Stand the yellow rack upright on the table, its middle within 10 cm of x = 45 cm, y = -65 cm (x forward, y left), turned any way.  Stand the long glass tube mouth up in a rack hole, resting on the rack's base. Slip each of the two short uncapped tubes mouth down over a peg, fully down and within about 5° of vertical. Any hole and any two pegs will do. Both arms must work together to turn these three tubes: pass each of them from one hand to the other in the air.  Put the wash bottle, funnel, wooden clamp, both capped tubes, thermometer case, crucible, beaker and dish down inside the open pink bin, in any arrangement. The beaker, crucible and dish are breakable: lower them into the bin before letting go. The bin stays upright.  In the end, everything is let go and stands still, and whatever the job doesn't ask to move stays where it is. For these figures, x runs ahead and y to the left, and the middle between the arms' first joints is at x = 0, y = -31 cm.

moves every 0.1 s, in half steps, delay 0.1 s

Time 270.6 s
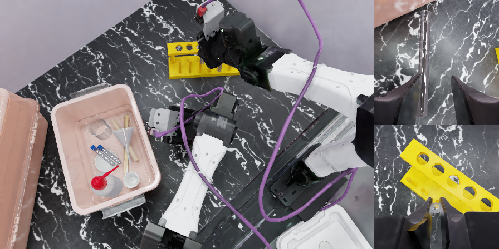C573 R510660354446553565577499564011 L489676305429561536518466592042

R494480513509500505491
R494480513509500505491
R494480513509500505491
R494482510507500504491
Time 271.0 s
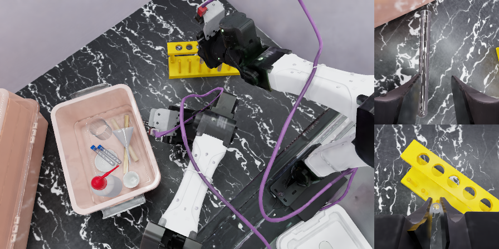C573 R510659355446552566577499564011 L489676305429561536518466593042

R496486507506500502491
R496492505
R499494502
R499498502
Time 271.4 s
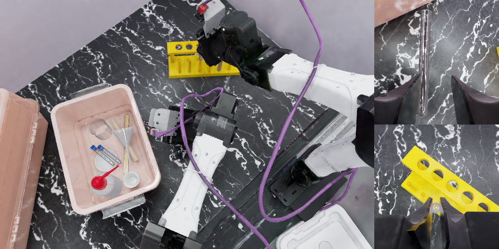C573 R509657356445549567576498564011 L489676305430561536518466593042

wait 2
R500500503
R499500504
R499504504
R499508504
R499512504497500497491
R499516504
R499520504
R499526504494500495491
R499530504494500495491
R499534504492500494491
R499536504492500494491
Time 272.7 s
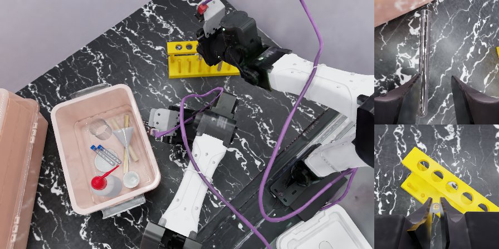C573 R509657356445549567576498565011 L489676305430561536518466593042

R499538504492500494491
R500540503494500495491
R500542503
R500542503497500497491
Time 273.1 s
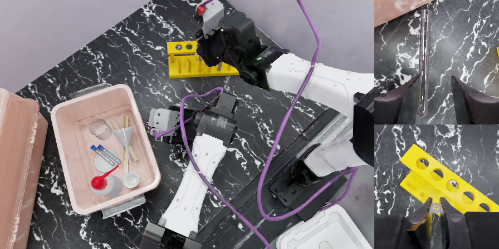C573 R509659356445550567576498565011 L489676305430561536518466593042

R503548500
R505556497497500497491
R507558495
R508564494494500495491
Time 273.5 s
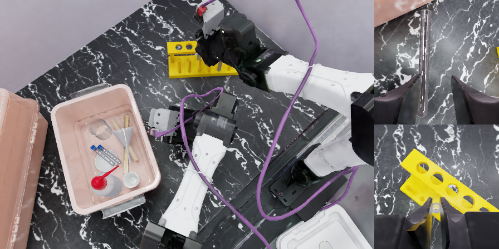C573 R508659357444546568576497565011 L489676305430561536518466593042

R500500500500500500491
R500500500
hold
hold
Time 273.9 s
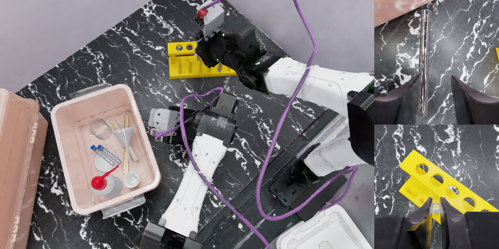C573 R508660357443545569576497565011 L489676305430561536518466593042

R500490500
R500484500
R503478497
R504474495
R508478494
R508484494
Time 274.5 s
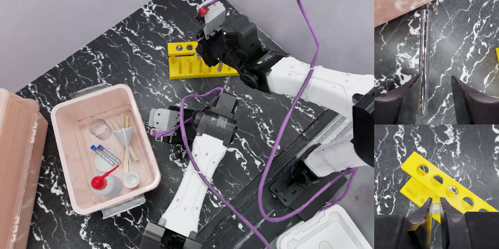C573 R509658357443545569576497565011 L489676305430561536518466593042

R508492494
R507498495
R505502497
R504504498
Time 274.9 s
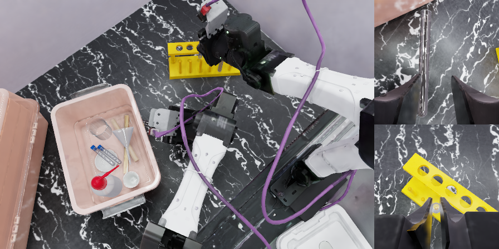C573 R509655356443544569576497565011 L489676305430561536518466593042

R504506498
R504506498
R504504498
hold
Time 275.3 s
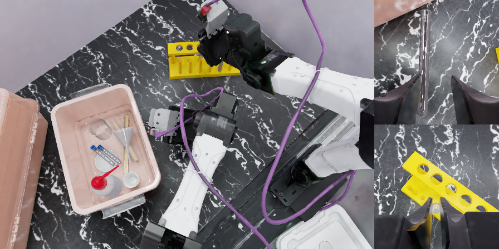C573 R510656356443545569576497564011 L489676305430561536518466593042

hold
hold
R497496500
R497496500
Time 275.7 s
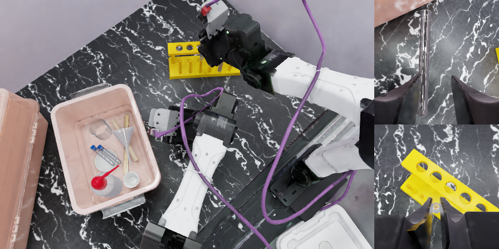C573 R510656356444546569577497564011 L489676305430561536518466593042

R497496500
R497496500
R497496500
R497496500
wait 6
R500504500
R500510500
R499514502498500499491
R499518502
R499522502497500497491
R499526502
R499530502495500496491
R499534502494500495491
R499538502494500495491
R499542502492500494491
R499546502492500494491
R499550502494500495491
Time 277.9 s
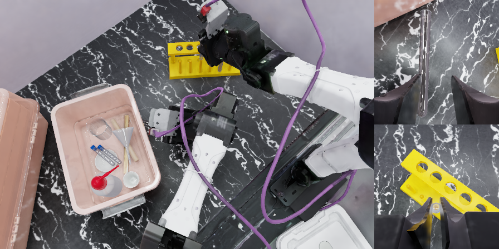C573 R510657356444546569576497564011 L489676305430561536518466593042

R499548502494500495491
R499550502494500495491
R500552500494500495491
R500552500494500495491
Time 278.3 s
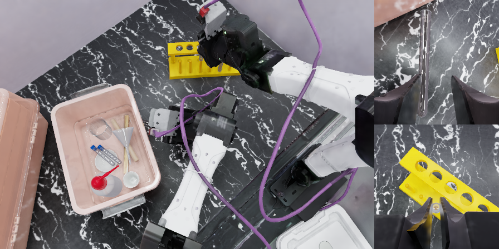C573 R510659356444547568576497564011 L489676305430561536518466593042

R501556498495500496491
R503558497495500496491
R504562495494500495491
R506568492492500494491
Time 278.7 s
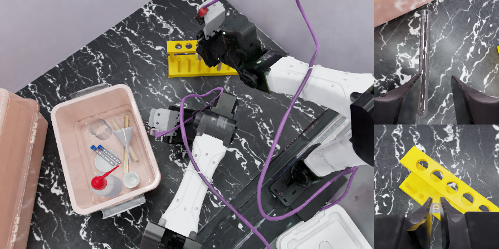C573 R509660357444546569576497564011 L489676305430561536518466593042

R506570492492500494491
R508570491492500494491
R508568491492500494491
R508568491492500494491
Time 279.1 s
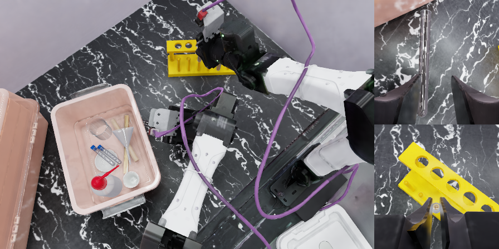C573 R509662357444547569576497564011 L489676305430561536518466593042

R508566491494500495491
R509562489494500495491
R509556489492500494491
R508550488492500494491
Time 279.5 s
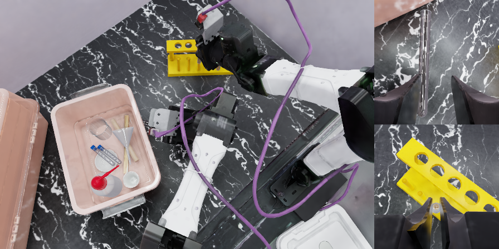C573 R509665357444546569576497564011 L489676305430561536518466593042

R506550490492500494491
R508550491492500494491
R509546489492500494491
R508532491495500496491
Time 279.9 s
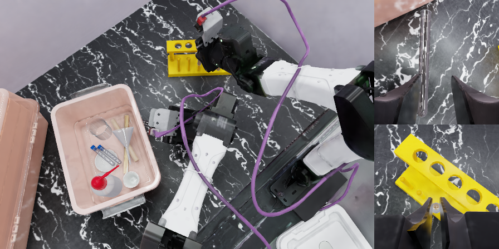C573 R509668357445548568576497564011 L489676305430561536518466593042

R504512495
hold
hold
hold
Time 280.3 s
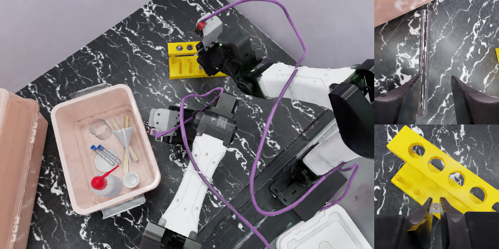C573 R510671356445550567576497564011 L489676305430561536518466593042

R500498500500500500514 L498518496500504500500
R500500500500500500514 L498534493500508500500
R500500500500500500512 L498536493500508500500
L505536507501508498500
L508536515504506498500
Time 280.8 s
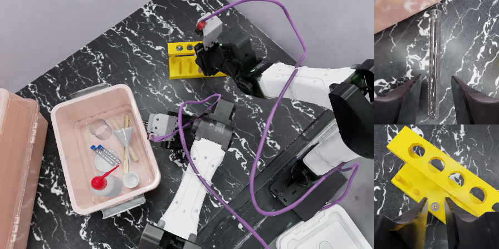C573 R510671356445550567576497564023 L488679302430561536519468593042

L506540508501506498500
L503538503
L503532503
L506524505
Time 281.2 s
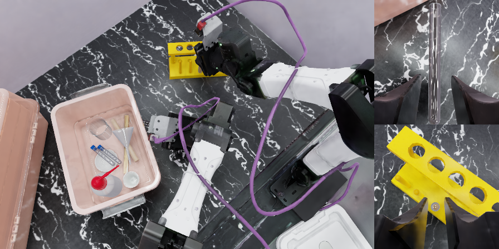C573 R510671356445550567576497564023 L488683303430561537521467592042

L505528504
L503526500
L501528498
L503530500
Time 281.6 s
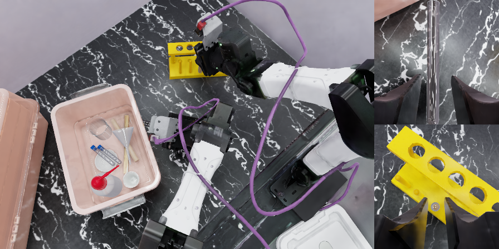C573 R510671356445550567576497564023 L489684303431561538521466592042

L503528500
L501526498
L500526497
L501526496
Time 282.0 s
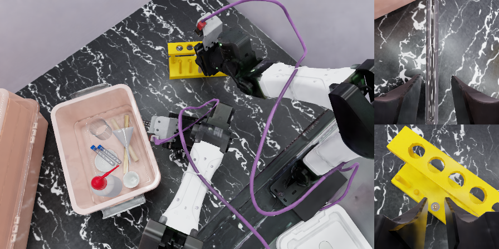C573 R510671356445550567576497564023 L489684304431561539521465591042

L501526496
L501524496
L501522496
L501516498
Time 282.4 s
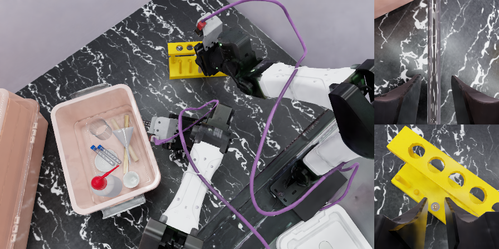C573 R510671356445550567576497564023 L489686303431561539521466592042

L501512498
L500512500
L498512499
L498510499
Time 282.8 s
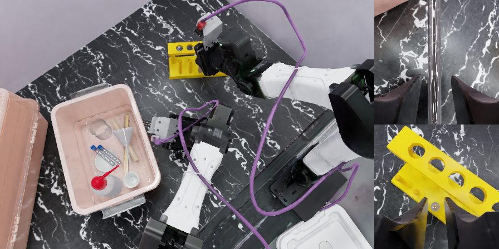C573 R510671356445550567576497564023 L489686304432562539522466591042

L500510497
L500510497
L500510497
L498508499
L497508497
L498506499
hold
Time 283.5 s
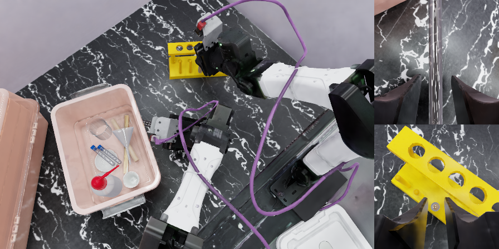C573 R510671356445550567576497564023 L489687304432562539522467592042

hold
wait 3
L500500500500500500465
L500500500500500500465
L500498500500500500476
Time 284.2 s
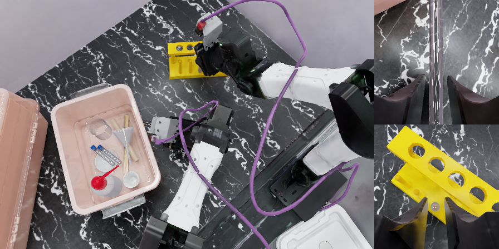C573 R510671356445550567576497564023 L489688303431562539522467592025

L500496500500500500491
L500496500500500500491
L502496501501500498491
L502488501
L502482501
L502474501
L500464503
L502466504
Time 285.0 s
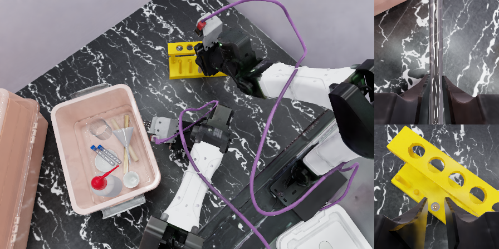C573 R510671356445550567576497564023 L489687303431562538522468592018

L500472503
L499478502
L499480502
L500480503
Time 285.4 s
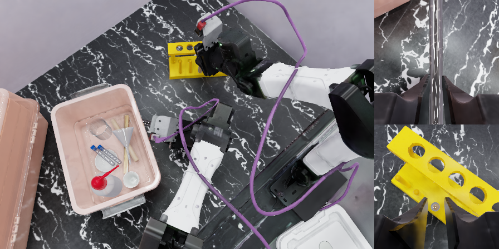C573 R510671356445550567576497564023 L489686303431562538522468592018

L500480503
L500480503
L500480503
L502480504
L500482503
L502482504
L502482504
L500488503
L500494503
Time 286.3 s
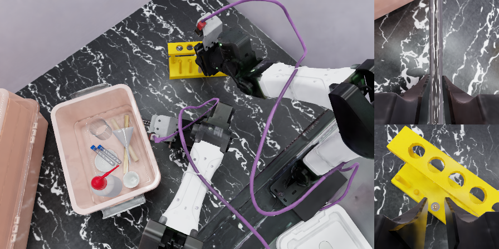C573 R510671356445550567576497564023 L489684303432562539522467592018

hold
hold
hold
hold
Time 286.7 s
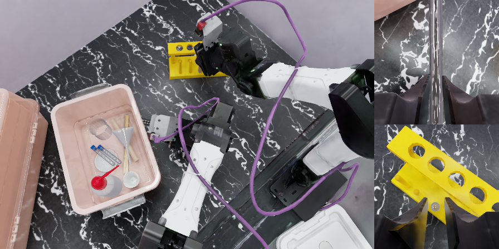C573 R510671356445550567576497564023 L489683303432562539522467592018

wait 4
L498504499
L498504499
L498504499
R506486492 L498484499
R513474485 L498466499
R517448467497498497500 L518468492503506508490
R523426451493496496500 L534478482507514516490
R521426454493496496500 L534492479506514518490
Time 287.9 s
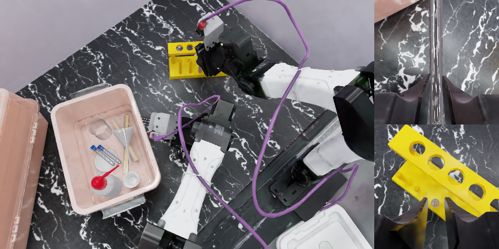C573 R512667354446551567576497564023 L489680303432561539523467592018

R507428448481494494500 L530480486507524522490
R493434441471492491500 L520460501512530523490
R487442439468490491500 L505452507510530522490
R491436424464490493522 L501436508517530523490
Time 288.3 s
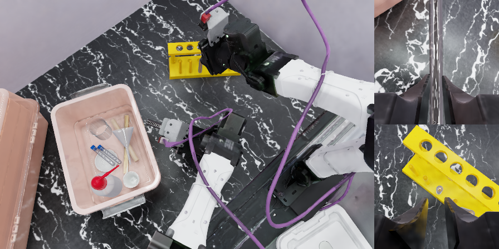C573 R512659349446556562575499566023 L494681299433558546536471589018

R499440412461490493522 L500432506522532524490
R502442412460490495515 L498444496520530525490
R504436406459488496500 L503444490522532527490
R512434403454486498500 L513440488526534528490
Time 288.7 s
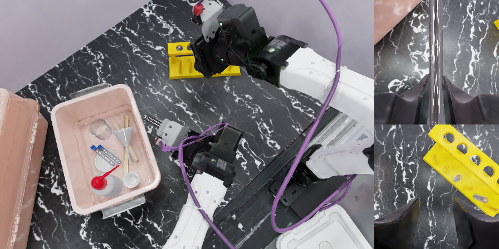C573 R510651340444566550571507570045 L492674296436550558551471581018

R515442415462488499500 L517450486523530525490
R518438411460486500500 L520444488525530524490
R524436405457484501500 L522438493525530524490
R524438413462486502500 L518448489522526521490
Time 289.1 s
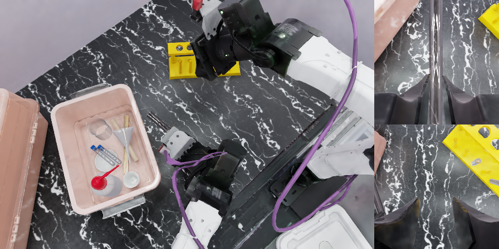C573 R510644331442574534566518573045 L494669292442540571567473569018

R524432410462486502500 L519442490523528522490
R531434405459484502500 L523438491523530522490
R531436411460486500500 L522446490520528523490
R528434408459486502500 L528442492522530521490
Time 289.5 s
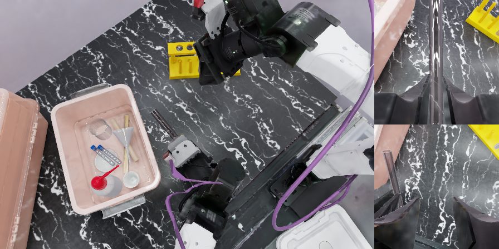C573 R512634320439577516559531574045 L495662288449528581580479557018

R526438401456484499500 L532438493523534522490
R524448407459486499500 L532446493520532520490
R511452404456484499500 L533442492522536521490
R502460405453484499500 L536440494523536522490
